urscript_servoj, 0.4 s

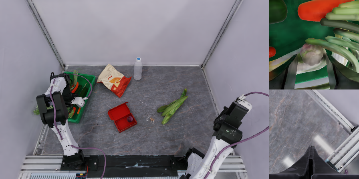R joints -37 43 65 -62 6 5, 146 -427 264, 55 -54 -64, -70 -72 0, 0. L joints 16 117 90 -69 -8 117, 349 455 59, -15 10 -98, -96 21 17, 46. Camera -160 16 981, 56 -2 -83, 0 -100 2
servoj([-0.6384, 0.7453, 1.1267, -1.0851, 0.0974, 0.0909]) # right
rq_move(255) # right
servoj([0.2842, 2.0360, 1.5635, -1.2077, -0.1441, 2.0490]) # left
rq_move(118) # left

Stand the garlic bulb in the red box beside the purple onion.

servoj([0.2862, 2.0523, 1.5628, -1.2066, -0.1398, 2.0494]) # left
rq_move(122) # left
